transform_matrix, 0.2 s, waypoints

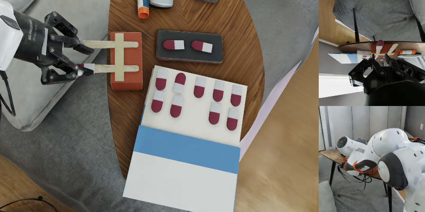R 530 -323 76, 10 -62 -78, 99 14 1, 42. Camera 299 -480 629, 27 0 -96, 10 -99 3
matrix: -0.097 0.991 0.097 0.530 0.771 0.137 -0.622 -0.323 -0.629 0.015 -0.777 0.076; gripper: 0.042

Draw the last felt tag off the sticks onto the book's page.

matrix: -0.098 0.990 0.097 0.531 0.770 0.137 -0.623 -0.323 -0.630 0.013 -0.776 0.076
